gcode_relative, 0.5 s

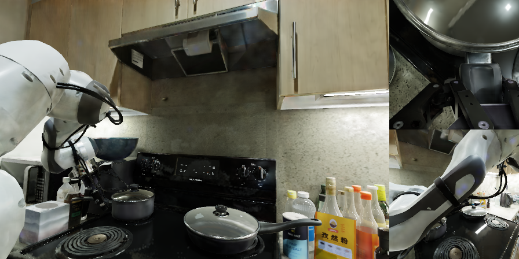R 623 386 62, 30 -32 -90, -72 -70 1, 39. Camera -24 -300 351, 92 38 7, 38 -93 2

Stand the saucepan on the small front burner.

G91 G1 X0.1 Y-0.1 Z19.6 A0.0 B0.1 C-0.3 S0.2
